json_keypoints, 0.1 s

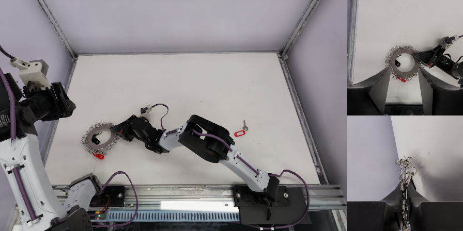R 275 279 36, 53 80 -28, -16 -23 -96, 6. L 226 359 301, 79 -4 -62, 5 -99 12, 46. Camera -122 9 848, 49 1 -87, 0 -100 -1
{"right": {"points": [211.5, 183.1, 70.3, 277.1, 282.2, 49.1, 272.8, 276.1, 23.8]}, "left": {"points": [131.9, 363.0, 375.1, 227.8, 325.8, 304.9, 224.6, 391.6, 297.2]}}

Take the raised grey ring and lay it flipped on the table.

{"right": {"points": [242.7, 177.8, 77.7, 309.1, 275.0, 52.3, 305.9, 270.1, 33.2]}, "left": {"points": [130.1, 362.1, 377.1, 226.4, 325.3, 307.3, 223.2, 390.7, 299.5]}}
